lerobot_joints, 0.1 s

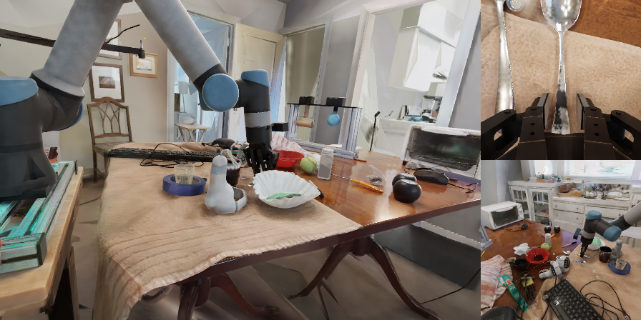R joints -202 -62 113 -151 -89 -33, 594 -93 25, 15 -5 -99, 18 -98 8, 29. Camera 200 -677 237, 46 86 -23, 89 -46 8
{"j1.pos": -202.0, "j2.pos": -61.8, "j3.pos": 113.0, "j4.pos": -150.6, "j5.pos": -89.4, "j6.pos": -32.7, "grip.pos": 34}

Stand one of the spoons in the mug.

{"j1.pos": -201.7, "j2.pos": -61.8, "j3.pos": 113.1, "j4.pos": -150.5, "j5.pos": -90.0, "j6.pos": -32.5, "grip.pos": 0}
